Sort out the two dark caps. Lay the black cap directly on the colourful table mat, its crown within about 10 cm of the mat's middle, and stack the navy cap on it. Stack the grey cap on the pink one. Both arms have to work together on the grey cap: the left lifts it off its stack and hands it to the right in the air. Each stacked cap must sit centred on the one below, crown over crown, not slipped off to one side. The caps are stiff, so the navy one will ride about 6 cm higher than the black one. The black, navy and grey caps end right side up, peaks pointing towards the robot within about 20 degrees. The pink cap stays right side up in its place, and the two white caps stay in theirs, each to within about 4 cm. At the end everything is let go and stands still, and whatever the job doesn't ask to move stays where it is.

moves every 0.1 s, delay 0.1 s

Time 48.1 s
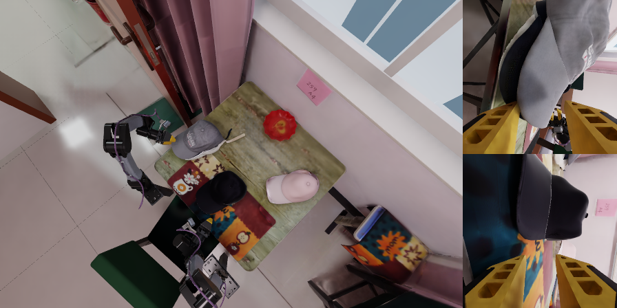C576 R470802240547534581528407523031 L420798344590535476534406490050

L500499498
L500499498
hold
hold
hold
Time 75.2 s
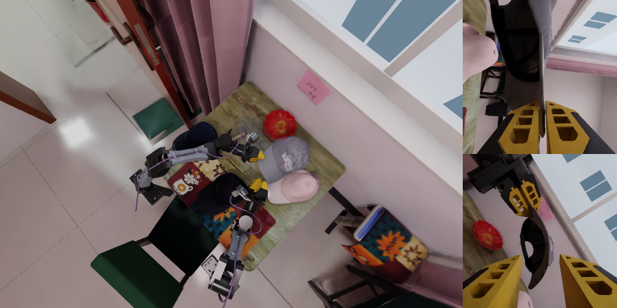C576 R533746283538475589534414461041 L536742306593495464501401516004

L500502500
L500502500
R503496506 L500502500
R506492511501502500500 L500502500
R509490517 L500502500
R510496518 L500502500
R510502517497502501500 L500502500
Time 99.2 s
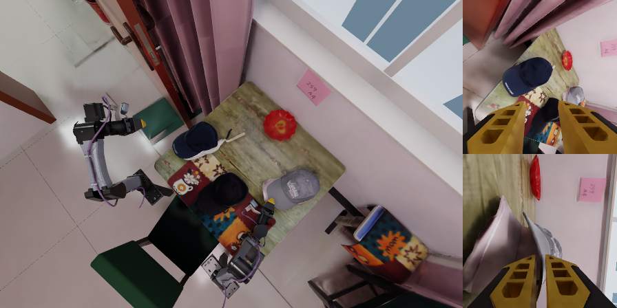C576 R550792265545511589507401509007 L401731343566565537572431493036

R497514495494500504500
R498514496494500504500
R499512497495500504500
R499509498497500503500
R500507498498500502500
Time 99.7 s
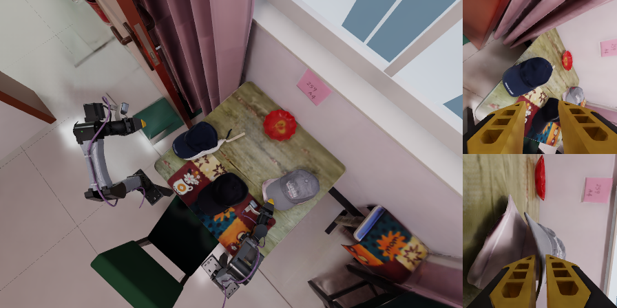C576 R549794264544515588508401513007 L401731343566565537572431493036

R500506499
R500504499
R499503500
R499503500
R500503500
R500503500
R500502500
R499502500
R500502500
R500503500
R500502500
R500502500
R500502500
R500502500500501501512 L501515498498501497500
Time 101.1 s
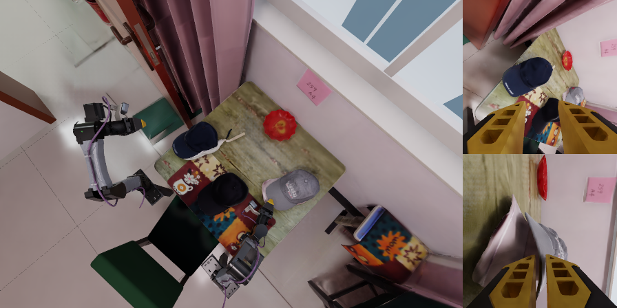C576 R549795264544516588509401514007 L401731343566565537572431493036

R500502500500501501512 L502530496495503494500
R500500500500500500507 L502530496495503494500
R500495499501500499507 L503533498495505492500
R499494497501500499507 L505535499497507491500
R497494496 L505542496496507490500
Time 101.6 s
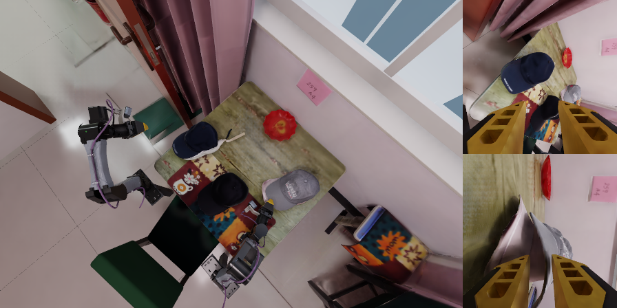C576 R549798263544520588512402516023 L401740342570564532568427497036

R494492494500500499500 L506544495496508490500
R492489492499500499500 L506543495497508490500
R491485489499500498500 L507543495498508489500
R495481493501500497500 L505531497498506491500
R499474492501500496508 L505533497498505491500
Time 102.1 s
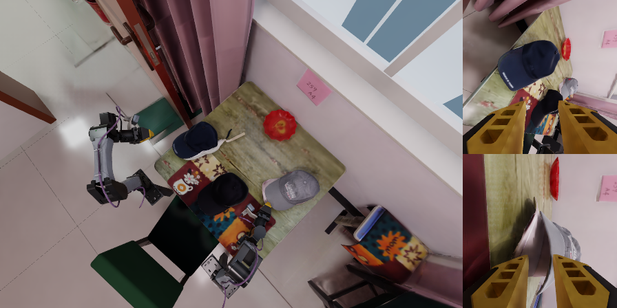C576 R545801259543526587516404521025 L403757339578558522560420499036

R501470491500500496508 L505537497497505491500
R501465487499500496500 L506547493494506490500
R503470490500500496500 L505536495495505492500
R503472488498499497508 L505535495497504492500
R502473486497498499508 L506536494498504492500
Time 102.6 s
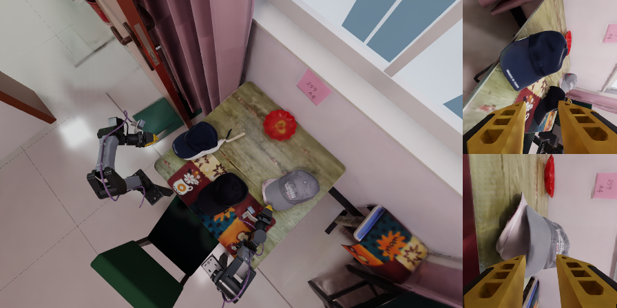C576 R546793255545527585516404522035 L404770338583553516554416499036

R503465483497497499500 L507546491495504490500
R501470489498497498500 L506535493495503492500
R499473490497496499509 L506534493497503493500
R499474491496495499509 L507534493498503493500
R503465490498496498505 L508540490496503492500
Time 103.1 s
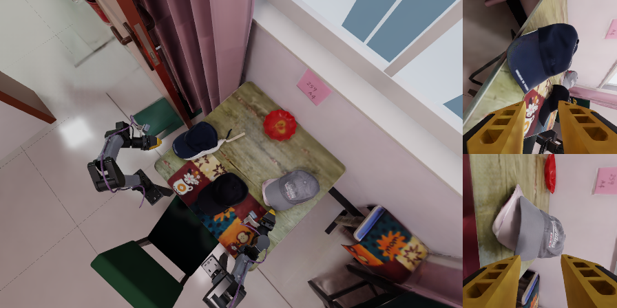C576 R547786248545533583520406527047 L405784337587549511549413500036

R504464496501496496500 L507531490496503493500
R502469499501496496500 L508524492498502494500
R500475499500496497500 L510521493499502494500
R501472498501496496500 L511522490496502494500
R502467499502496494500 L511521489495502495500
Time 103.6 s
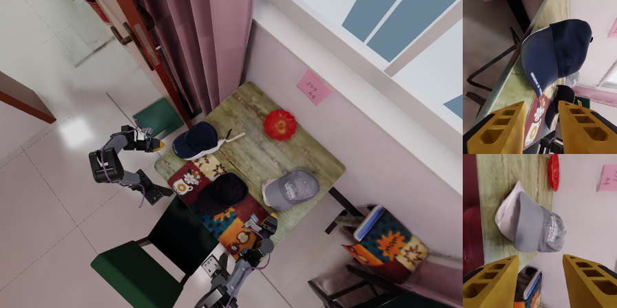C576 R547782244543538582523408531049 L406794337589545510546411500036

R503467501503496493500 L510517490495502495500
R502471503503496494500 L509513489494501495500
R502473504504496494500 L511510489493501495500
R502473504504497493500 L513508487492501496500
R502472505505497492500 L515506487492500496500
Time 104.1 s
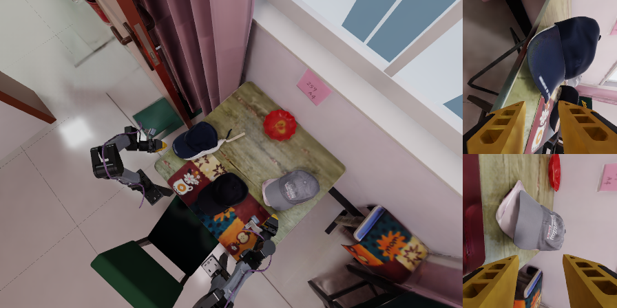C576 R548781243542540581525409533049 L408799337589545510545411497036

R502471505505497492500 L515506488492500496500
R503471505505497492500 L513504489493500496500
R502474504504497493500 L509501491495500496500
R502483503503498495500 L507500490495500496500
R500494501 L506500488495500496500
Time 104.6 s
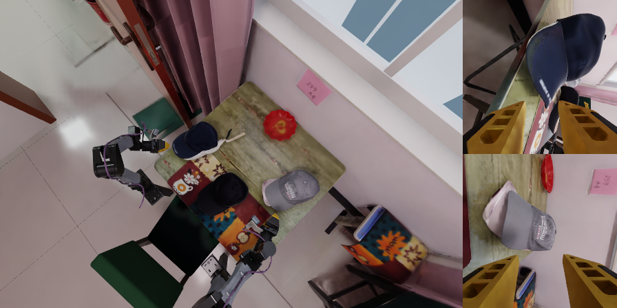C576 R548775244542535584519406530049 L411800337589544509545410499036

L506500487495500496500
L506500486495501497500
L505500489496501497500
L503499494497501498500
L501500495497500499500
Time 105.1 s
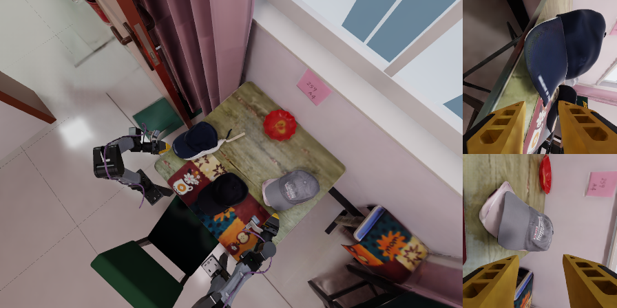C576 R548774244542534584517406530049 L412800335590542508542409501036

L501500496
L501501496
L500500497
L500500498
hold
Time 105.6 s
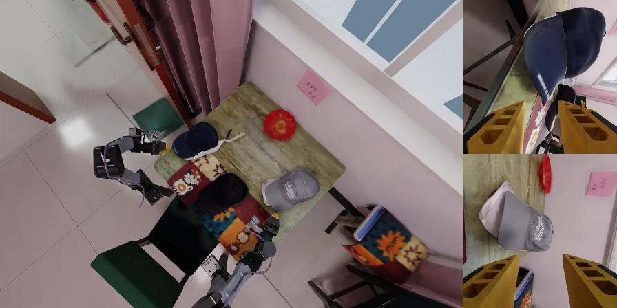C576 R548774244542534584517406530049 L412800334591542507542409503036

hold
hold
hold
hold
hold
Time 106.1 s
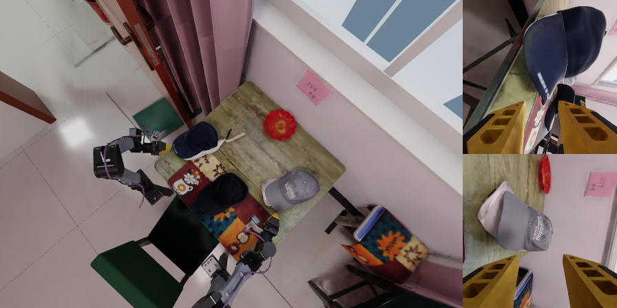C576 R548773244542534584517406529049 L412800334591542506542409504036

R500502500
R500502500 L502500498
R500502500 L505499496
R500502499 L505500497
R500502499 L506500500
R500502499 L506501504503499500500
R500502500 L508501504504499500500
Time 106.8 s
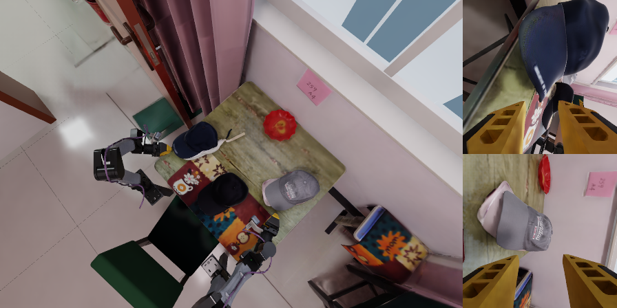C576 R548773244542533584517406529049 L414800332591542505542409506036

R500502500 L506500506504498500500
L505500508504498500500
R500502500 L505500510505499500500
L504501509505499500500
R500502500 L502500508505499500500
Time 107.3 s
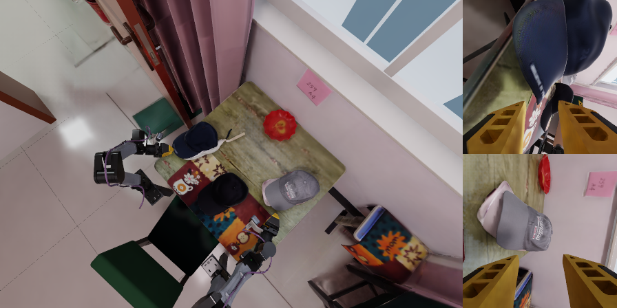C576 R548773244542533584517406529049 L417800331591542505541409508036

R500502500 L500500508505499500500
L500500508505500500500
L500500507505500500500
L500500507505500500500
L500500506504500500500
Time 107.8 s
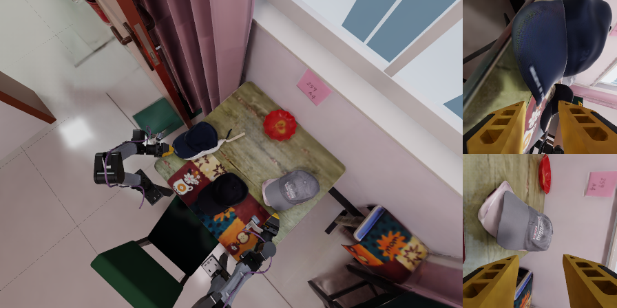C576 R548773244542534584517406529049 L417800331591542506541409507036

L500500504
L500501502
hold
hold
hold
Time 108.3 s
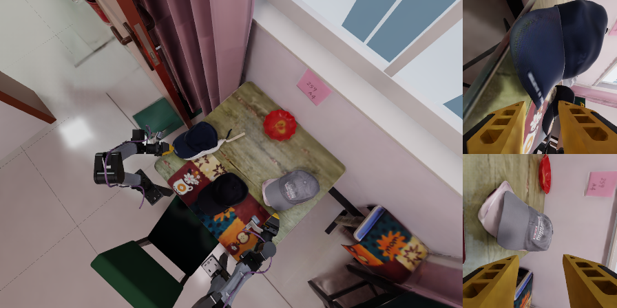C576 R548774244542534584517406529049 L417800333591542508541409504036

hold
L502500499
L505500500
L507500500
L508500500
L506499501
L506498503
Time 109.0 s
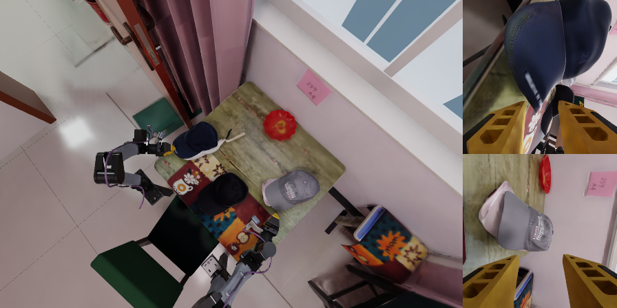C576 R548774244542534584517406529049 L419800332591541506541409505036

L505498504
L503498504503499501500
L501498504503499501500
L500498504503499502500
L499498503503499502500
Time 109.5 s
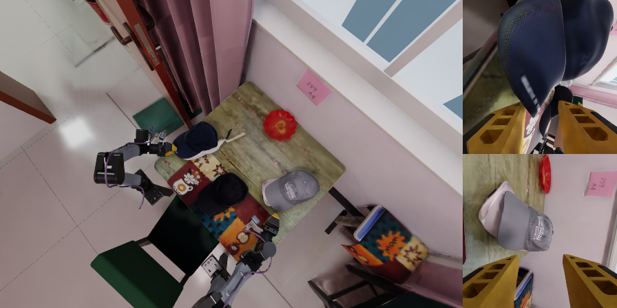C576 R548774244542534584517406529049 L421800332591541506540409507036

L499498503503499502500
L499498503503499502500
L499499502503499502500
L499501502
L499502501
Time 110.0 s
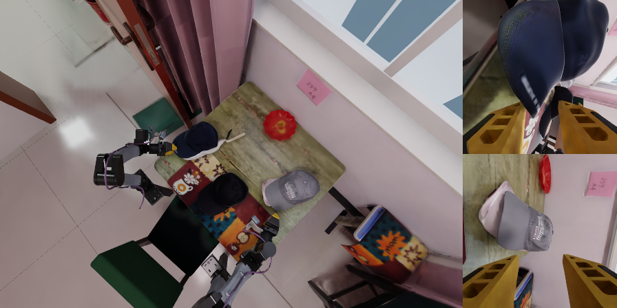C576 R548774244542534584517406529049 L421799333591541507541409505036

hold
hold
hold
hold
L503498500
L505497500
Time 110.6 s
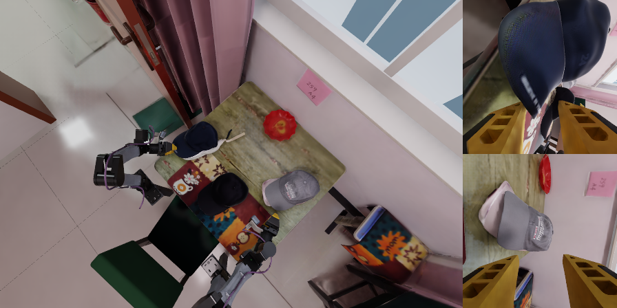C576 R548774244542534584517406529049 L421800333590542508542409504036

L507493501501500493500
L508490502501500487500
L507488502501500484500
L508486502501501482500
L506488503501502486500
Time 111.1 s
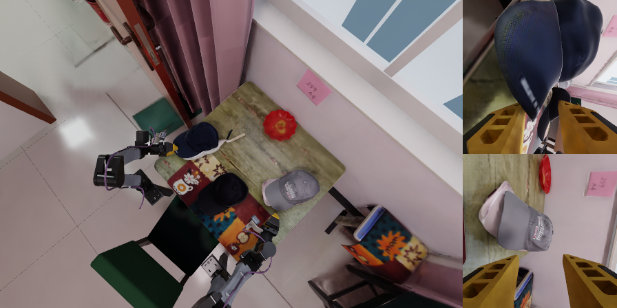C576 R548774244542534584517406529049 L423799333593536509535407504036

L504490503501502490500
L502492503501502493500
L501495501500502495500
L501496500499502496500
L501497499499501496500
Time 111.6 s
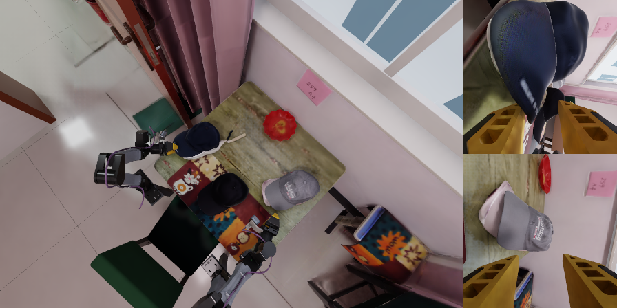C576 R548774244542534584517406529049 L424797334595529510528404503036

L500497500499501497500
L500498500
hold
hold
hold
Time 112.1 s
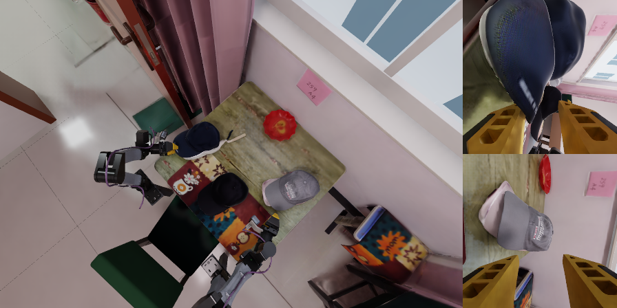C576 R548774244542534584517406529049 L425796333596526508525403503036

hold
L500500501500500498495
L501500501500500497495
L501499501501500495490
L502498501501499493492
L502498500501499491488
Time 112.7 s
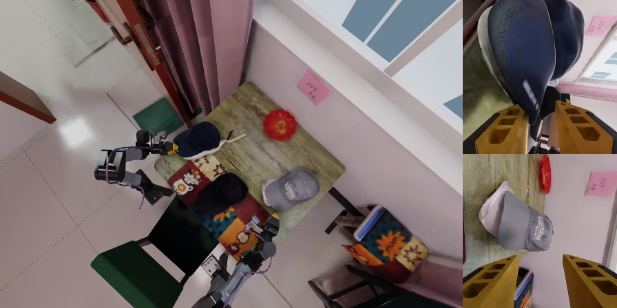C576 R548774244542534584517406529049 L425796333597523507522403503026

L502496501502499491492
L502493503504500492495
L501490505506500494500
L501491504505500496500
L500493503504499498500
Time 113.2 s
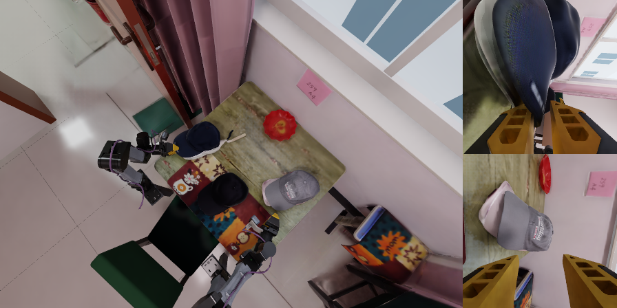C576 R548774244542534584517406529049 L426797333599513507513401504015

L500497501
hold
hold
hold
hold
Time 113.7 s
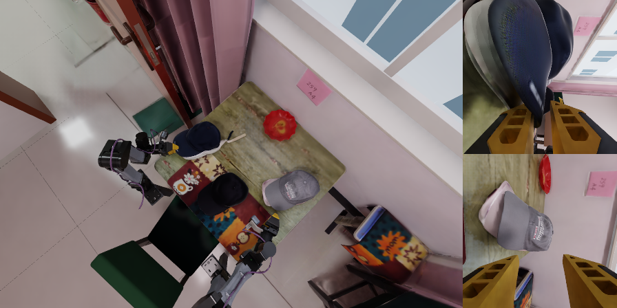C576 R548774244542534584517406529049 L426795334599511508511401501015

hold
hold
L500501500499499500495
L500501500499499500495
L500500501500500500494
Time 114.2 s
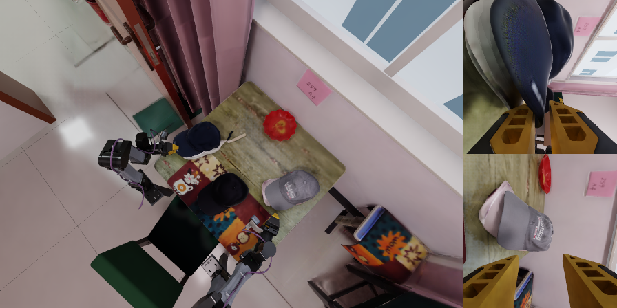C576 R548774244542534584517406529049 L426795333599511508511401502012

L501498502
L501496502500500500491
L501494502499499500491
L501489503499499499492
L501484503
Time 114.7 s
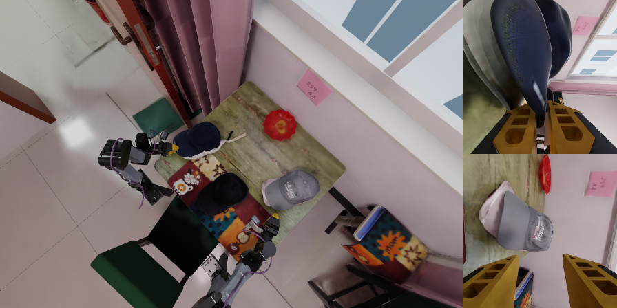C576 R548774244542534584517406529049 L426794333599510508510401501009

L501485503
L501489503499498499493
L501497502496498500494
L501501502496498500495
L501503501496498501495
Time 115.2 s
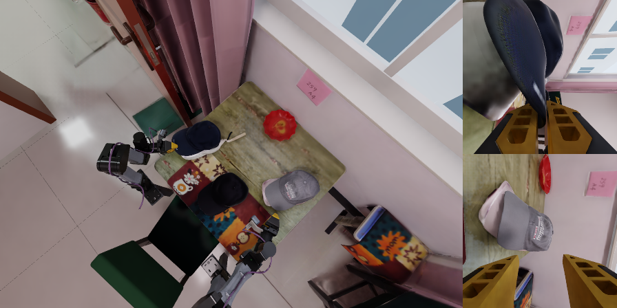C576 R548774244542534584517406529049 L426789334599508508508400498006

L501504500496498501495
L501505500496498501496
L501504500496499501496
L500504500496499501496
L500504500496499501496
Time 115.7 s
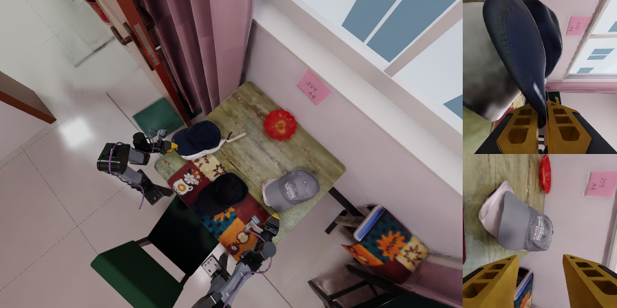C576 R548774244542534584517406529049 L426789334599507508507400498006

L500504500497499501496
L500504500497499501496
L500504500497499501496
L500504500497499501496
L500503500497499501496
L501498500
L502492501497499499496
L503483501498500498496
L503475502499500496496
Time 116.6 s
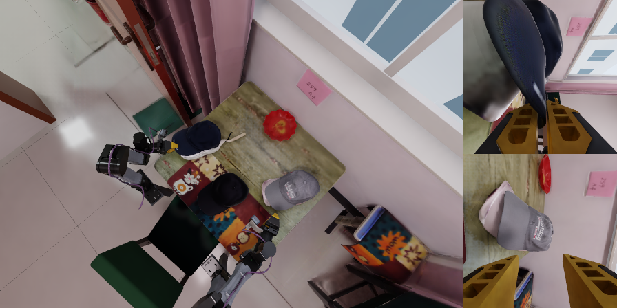C576 R548774244542534584517406529049 L427788334599508508508400500006

L502466502501500495496
L501460502503501494496
L501458501507501494496
L501457500509502494496
L501464499512504495496
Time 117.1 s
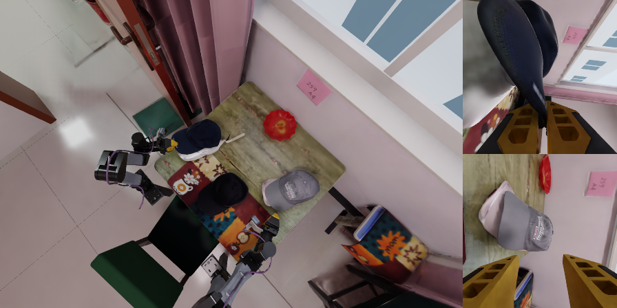C576 R548774244542534584517406529049 L428782336599507512505401513005

L501469498515504496496
L501473498517505497496
L501474498518505497496
L500475498518505497496
L500476498518505497496
